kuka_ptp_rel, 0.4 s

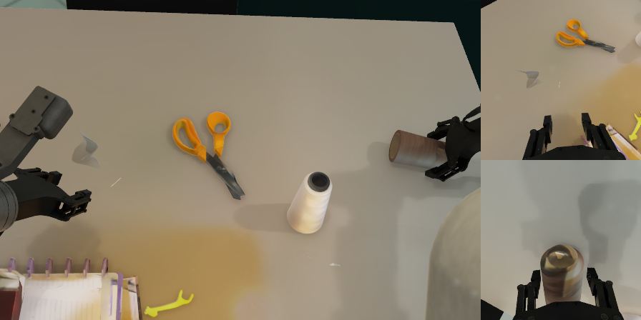R joints 44 18 -10 -45 132 -1 -74, 590 -274 27, 28 31 -91, -95 22 -22, 62. L joints -41 87 63 -110 -73 24 -12, 447 302 153, 59 -42 -69, -57 -82 0, 41. Camera -1 194 854, 57 -13 -81, -8 -99 11

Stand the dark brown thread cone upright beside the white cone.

R: PTP_REL {A1 -2.53, A2 0.80, A3 -0.65, A4 -6.11, A5 -1.14, A6 -0.19, A7 -0.77}
R: GRIP(38.8)
L: GRIP(41.7)
